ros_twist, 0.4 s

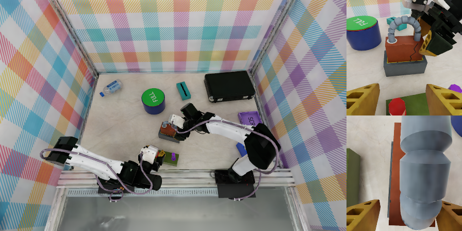R 228 -12 108, 15 56 -82, 96 -27 0, 59. L 105 91 153, 86 -38 -34, -40 -92 0, 52. Camera -172 1 967, 50 1 -87, -1 -100 -1

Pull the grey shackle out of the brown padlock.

right_twist: {linear: {x: 0.018, y: 0.026, z: 0.173}, angular: {x: -0.17, y: 0.03, z: -0.04}}
right_gripper: {position: 0.060}
left_twist: {linear: {x: 0.000, y: 0.000, z: 0.000}, angular: {x: 0.00, y: 0.00, z: 0.00}}
left_gripper: {position: 0.052}
